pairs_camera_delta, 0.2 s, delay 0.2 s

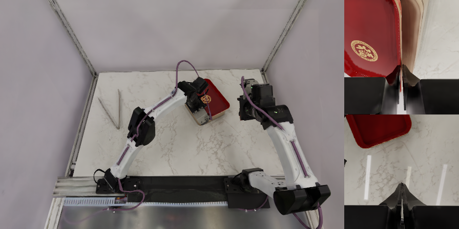R 303 -8 833, -7 -18 98, 99 -14 5, 0. L 124 -53 1025, 34 33 88, -82 56 11, 3. Camera 974, -3 -51 -86

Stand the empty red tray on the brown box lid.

R: position x=+0 y=+0 z=+0 rotation rx=-0.1 ry=+0.1 rz=+0.1 | L: position x=+0 y=+5 z=+7 rotation rx=+1.0 ry=+0.6 rz=-0.6 grip=-3
